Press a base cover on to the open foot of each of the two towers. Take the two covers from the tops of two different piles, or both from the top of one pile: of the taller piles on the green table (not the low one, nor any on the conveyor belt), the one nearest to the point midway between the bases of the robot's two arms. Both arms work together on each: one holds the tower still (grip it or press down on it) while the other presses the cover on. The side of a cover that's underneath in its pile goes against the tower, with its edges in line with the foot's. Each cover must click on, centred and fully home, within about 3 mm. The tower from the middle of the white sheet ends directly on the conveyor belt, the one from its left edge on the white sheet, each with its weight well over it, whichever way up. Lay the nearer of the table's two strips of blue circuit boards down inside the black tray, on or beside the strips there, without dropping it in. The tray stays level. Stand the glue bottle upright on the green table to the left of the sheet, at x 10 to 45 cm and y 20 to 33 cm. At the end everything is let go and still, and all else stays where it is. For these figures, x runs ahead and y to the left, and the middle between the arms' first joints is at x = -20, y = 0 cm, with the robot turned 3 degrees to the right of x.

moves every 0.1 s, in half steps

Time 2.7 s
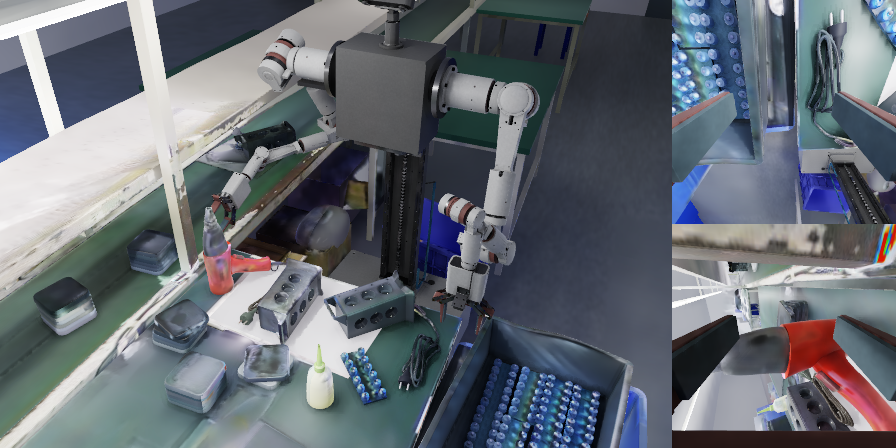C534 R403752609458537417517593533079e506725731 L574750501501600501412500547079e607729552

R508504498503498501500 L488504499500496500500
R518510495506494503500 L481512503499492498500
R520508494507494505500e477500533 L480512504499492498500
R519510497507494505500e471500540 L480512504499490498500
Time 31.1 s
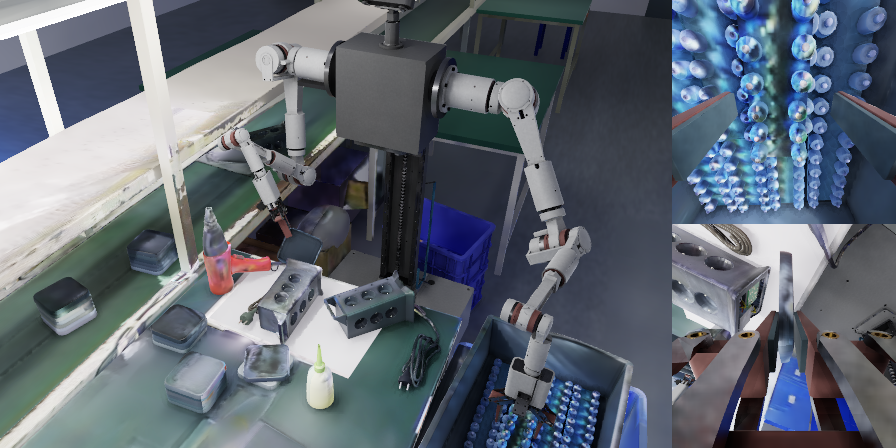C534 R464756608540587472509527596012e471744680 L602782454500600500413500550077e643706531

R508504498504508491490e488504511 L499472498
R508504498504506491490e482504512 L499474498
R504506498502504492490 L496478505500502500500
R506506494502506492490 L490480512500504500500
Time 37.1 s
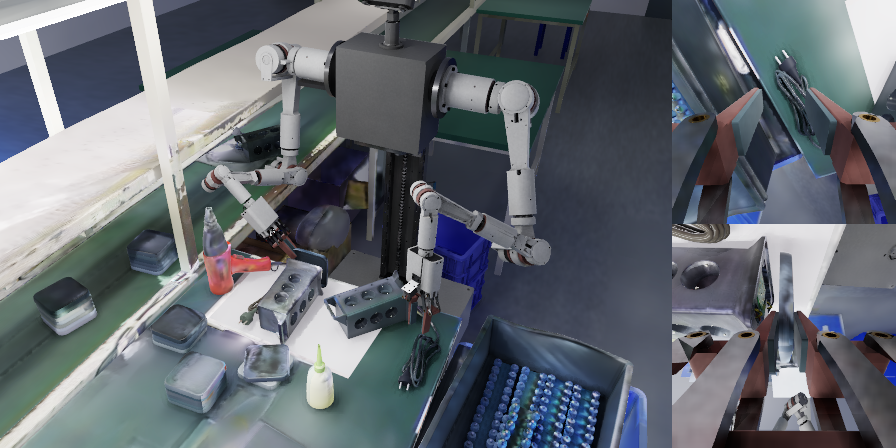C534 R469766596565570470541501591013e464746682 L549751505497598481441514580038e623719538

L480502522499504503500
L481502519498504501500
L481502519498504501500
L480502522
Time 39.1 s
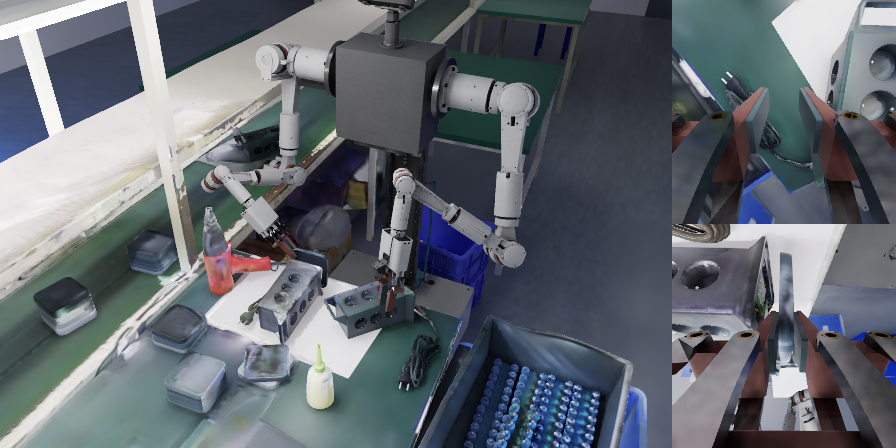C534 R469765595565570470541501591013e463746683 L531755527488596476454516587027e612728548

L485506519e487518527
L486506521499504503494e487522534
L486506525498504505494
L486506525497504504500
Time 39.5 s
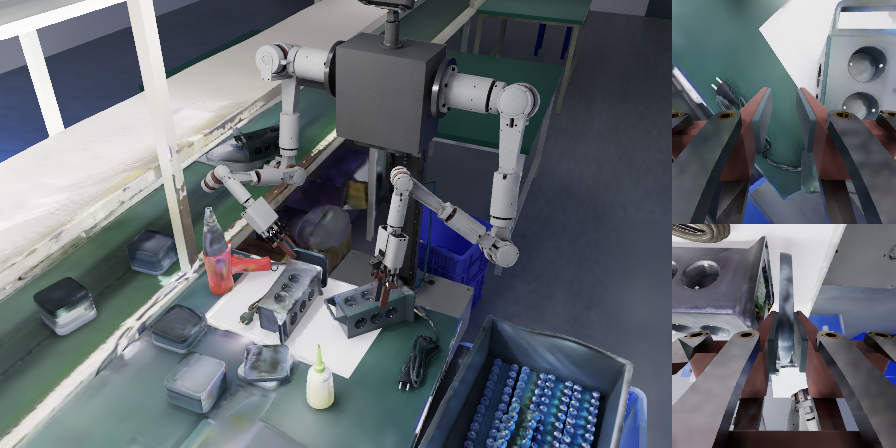C534 R469765595565570470541501591013e463746683 L528756532485595474456517588022e609731554

L486508525499506503500
L485508524e487522536
L487506523498504501500e483526545
L485508528497506504500
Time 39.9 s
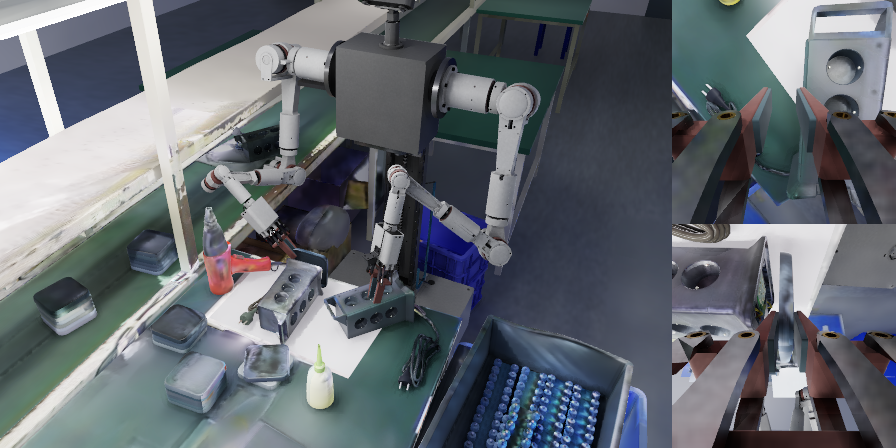C534 R469765595565570470541501591013e463746683 L524757537482595474459517590022e607734560

L488506524
L489506522499504503494
L487508523497504504494e492522545
L490508524499504503500e491526555
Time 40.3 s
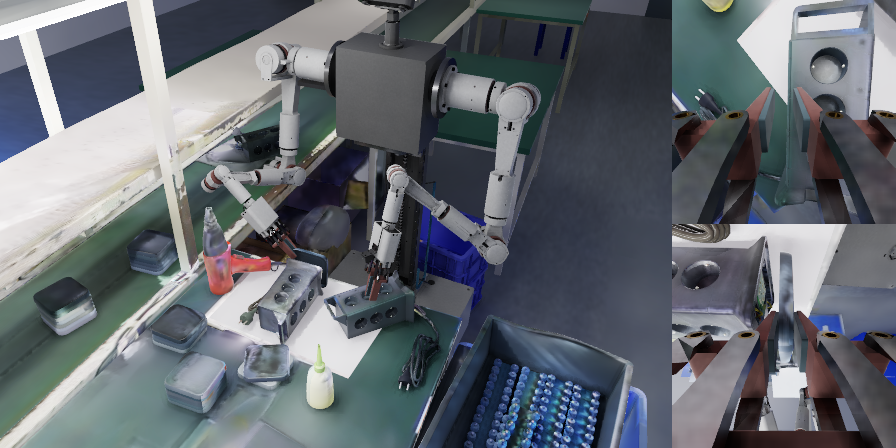C534 R469765595565570470541501591013e463746683 L523759541479594472461519590017e607737564

L488508529500506504500
L487508527497506504500
L488508524499504503500e494518544
L488508524499504503500e492520557
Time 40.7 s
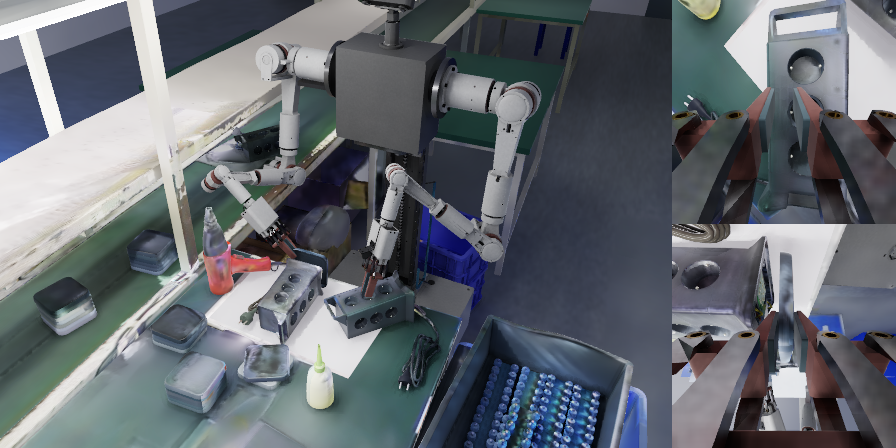C534 R469765595565570470541501591013e463746683 L520760546476593472465519592017e607740572

L489508526500504504500
L490508524499506503494
L490508524497506504494e497514549
L491508525497504504500e493520572
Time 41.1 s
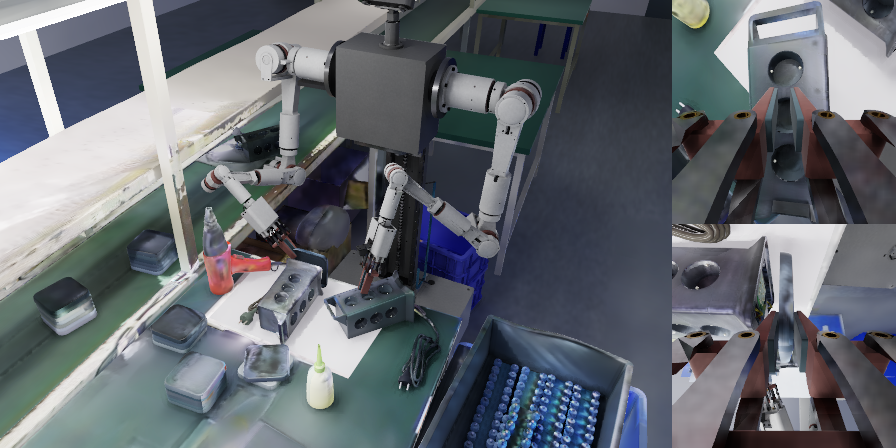C534 R469765595565570470541501591013e463746683 L518762552472592471468519593011e606744582

L489510531500504504500
L490510528500506504500
L491508525500506504500e493512576
L489508526498506505500e493512585
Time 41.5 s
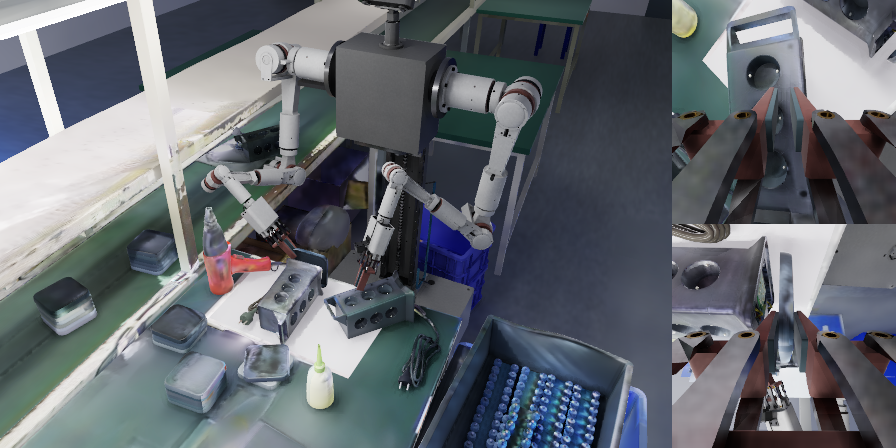C534 R469765595565570470541501591013e463746683 L515763557468590472471519594011e605746595

L491508530
L493508526499504503500
L491508525498506505500
L491508525498506505500e506502562
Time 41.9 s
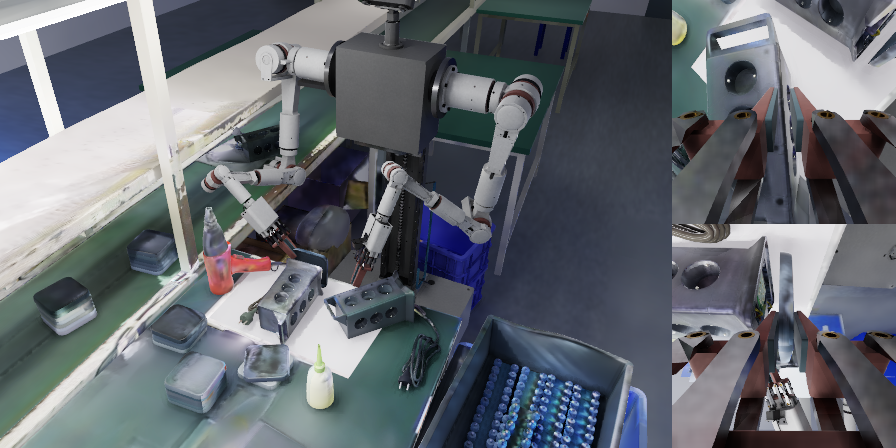C534 R469765595565570470541501591013e463746683 L513765562464589471474520594011e607747604

L491510525498506505500e506502562
L491510530501504506500
L493510526500504504500
L491508525498506505500
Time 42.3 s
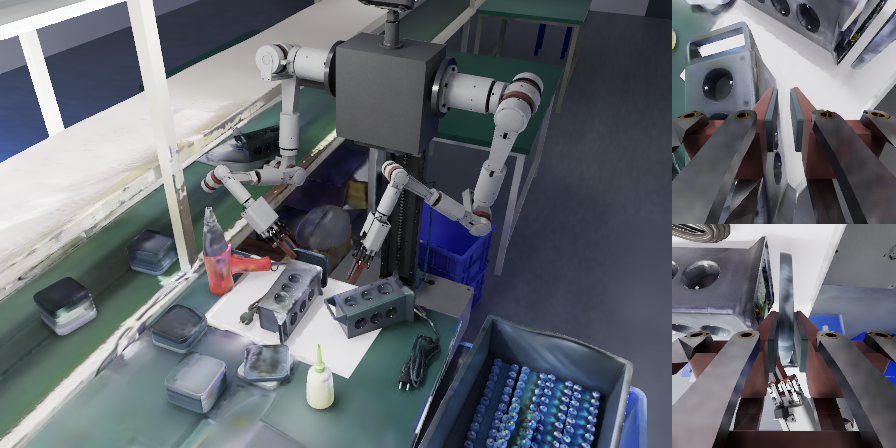C534 R469765595565570470541501591013e463746683 L510766568459587472476520595011e609748614

L493508522497506504500
L494508523497506504495e514498535
L491508525498506505495e513498545
L490510528500504504500
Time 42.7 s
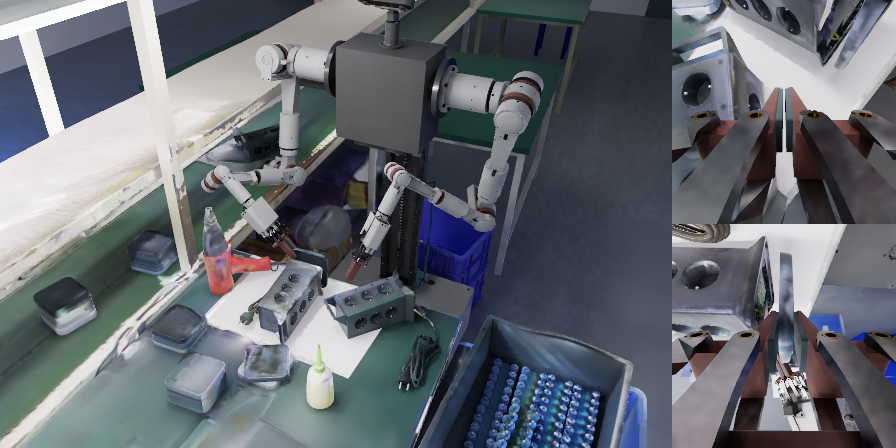C534 R469765595565570470541501591013e463746683 L508768572455585472480521596002e614748619

L491510525498504505500
L491510525498506505505
L491510525497506504505e516494539
L490508524498506505500e512492548
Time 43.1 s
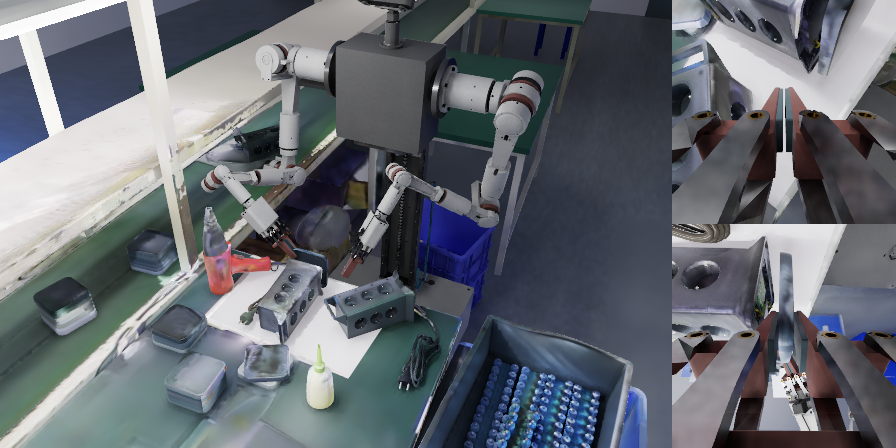C534 R469765595565570470541501591013e463746683 L505769578450582473483522596002e617747624

L493510524500504504500
L491508521498504505496
L487508523498506505500
L488510524498506505500e514492540
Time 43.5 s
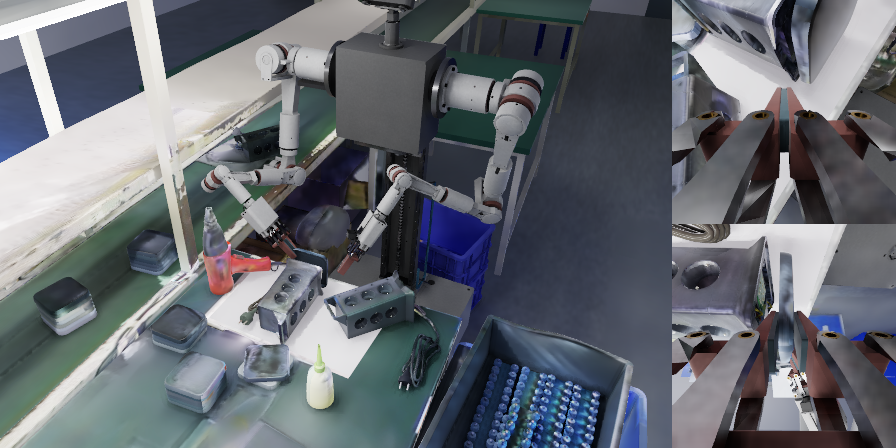C534 R469765595565570470541501591013e463746683 L503771582445579474486523596000e621746628

L488508524497504506500e515488549
L491510525498504505500
L488510524499506507500
L487510523499506507500e514490531
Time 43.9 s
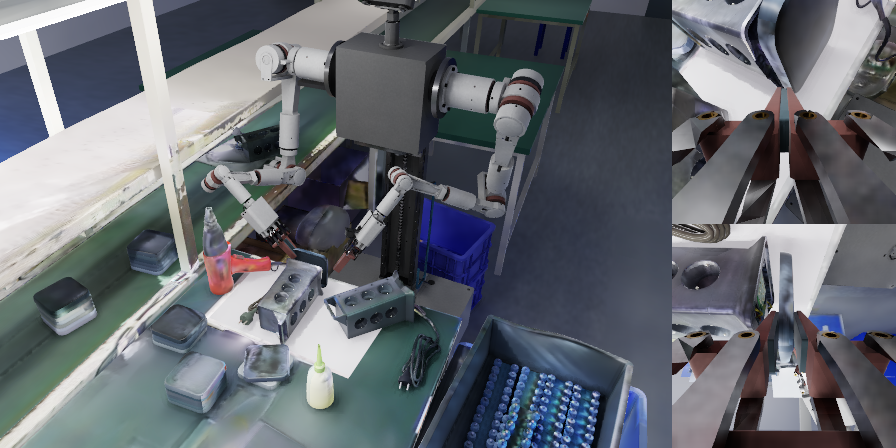C534 R469765595565570470541501591013e463746683 L500772587440575474489524596000e624745634

L491510521497504504500e508488541
L491508521498504505500
L483506520499506507500
L483508520499504507500e509492525
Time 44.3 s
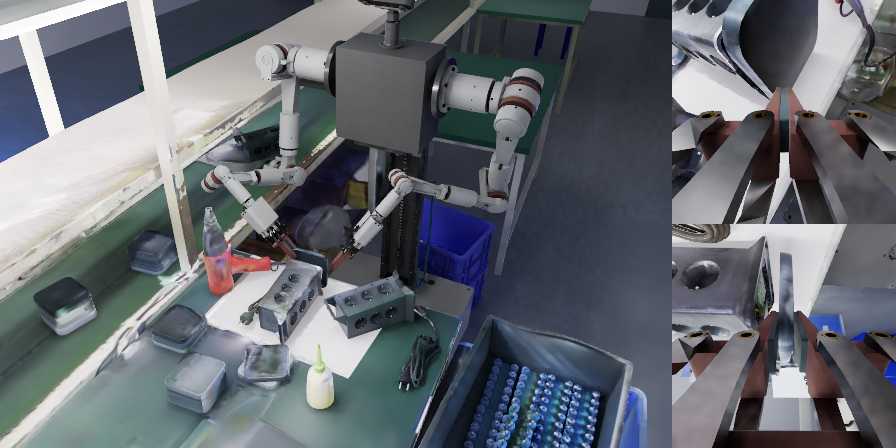C534 R469765595565570470541501591013e463746683 L496774592435572476491525597000e627744639

L483508520498504508500e508488532
L484510522499506507500
L483508520498506505500
L484506517497504506500e505492522
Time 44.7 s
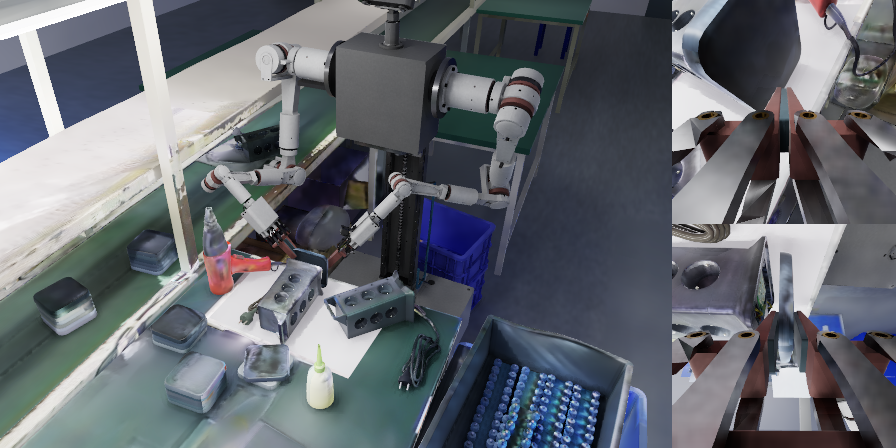C534 R469765595565570470541501591013e463746683 L492775596430567477493526596000e629742642

L490506515498504505500e505490527
L491508514500502504500
L486506512498502505500
L488504511498504505500
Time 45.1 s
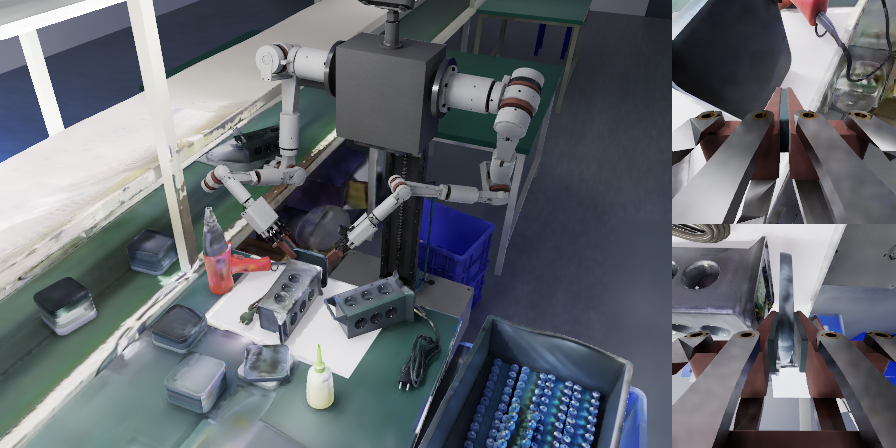C534 R469765595565570470541501591013e463746683 L490776598427564478494527596000e630741645

L490504510
L490504507499502503500e496494518
L490502507500502504500e497492520
L492504506500502504500
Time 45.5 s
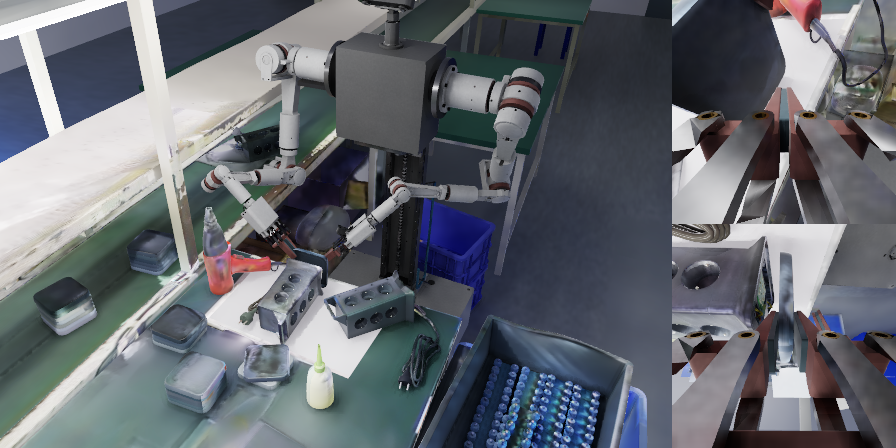C534 R469765595565570470541501591013e463746683 L487776600424562479495527596000e630740647

L492504506
L494504506
L494502506499502503500
L494500506
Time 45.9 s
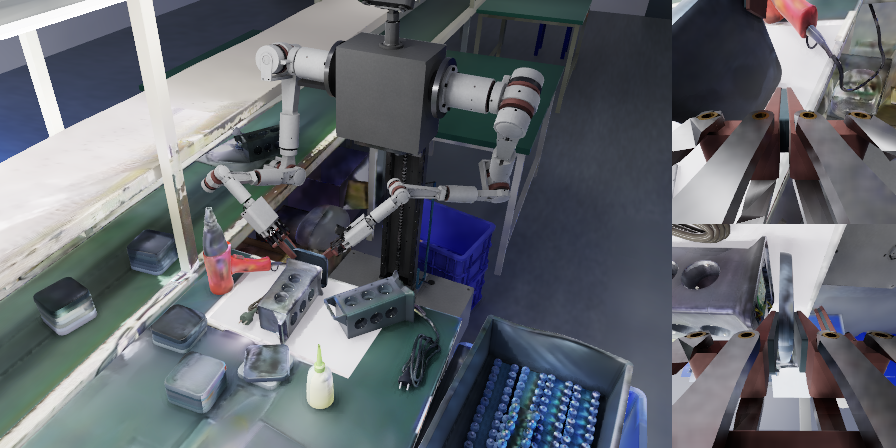C534 R469765595565570470541501591013e463746683 L485777602423560480496527596000e630740647

L496502505e498494513
L495502503499500503500e497494515
L496502502
L497502504501502502500
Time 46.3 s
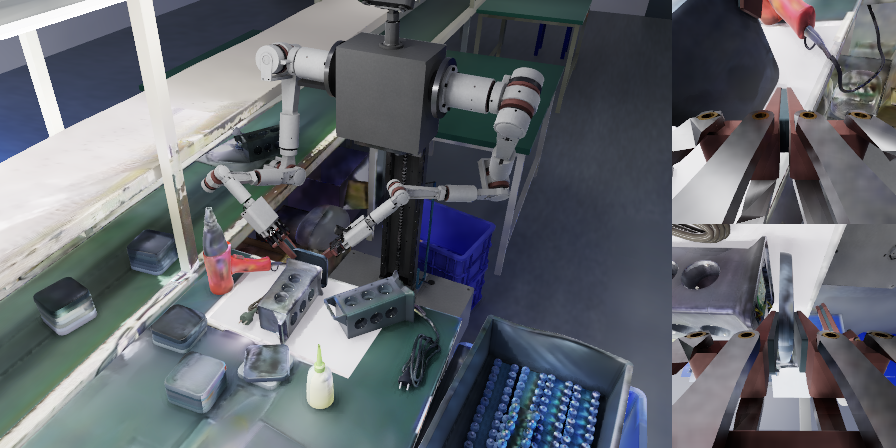C534 R469765595565570470541501591013e463746683 L485777603422559480496527596000e630740648

L497502504
L496502502e498496508
L496502502e497496511
L497502504499500503500
